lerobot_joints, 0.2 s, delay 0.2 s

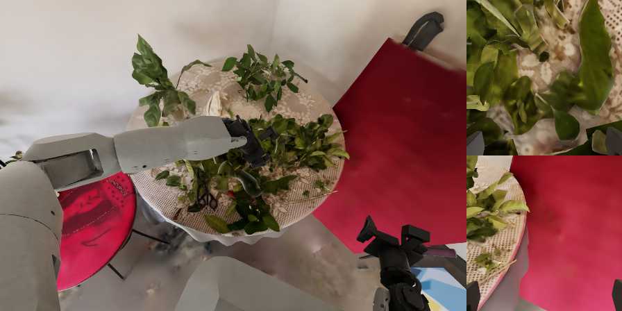R joints 31 -4 -4 126 -5 -26 0, 447 -258 246, 94 -2 -34, -2 -100 1, 89. L joints 39 51 -64 -100 58 52 0, 573 158 174, 32 -33 -89, -69 -72 2, 80. Torso joints -123. Base. Head 24 57. Camera 130 81 843, 51 21 -84, 40 -92 1
{"right_j1.pos": 30.9, "right_j2.pos": -3.7, "right_j3.pos": -3.8, "right_j4.pos": 126.3, "right_j5.pos": -4.5, "right_j6.pos": -25.7, "right_j7.pos": -0.3, "right_grip.pos": 99, "left_j1.pos": 38.8, "left_j2.pos": 51.3, "left_j3.pos": -63.7, "left_j4.pos": -99.6, "left_j5.pos": 58.4, "left_j6.pos": 52.1, "left_j7.pos": -0.3, "left_grip.pos": 89, "t1.pos": -122.8, "forward.pos": 0.0, "left.pos": 0.0, "turn_left.pos": 0.0, "pan.pos": 24.2, "tilt.pos": 56.5}

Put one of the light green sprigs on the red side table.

{"right_j1.pos": 30.9, "right_j2.pos": -3.7, "right_j3.pos": -3.8, "right_j4.pos": 126.3, "right_j5.pos": -4.5, "right_j6.pos": -25.7, "right_j7.pos": -0.3, "right_grip.pos": 99, "left_j1.pos": 50.1, "left_j2.pos": 56.4, "left_j3.pos": -75.5, "left_j4.pos": -94.1, "left_j5.pos": 65.0, "left_j6.pos": 53.9, "left_j7.pos": 1.0, "left_grip.pos": 88, "t1.pos": -122.8, "forward.pos": 0.0, "left.pos": 0.0, "turn_left.pos": 0.0, "pan.pos": 24.2, "tilt.pos": 56.5}
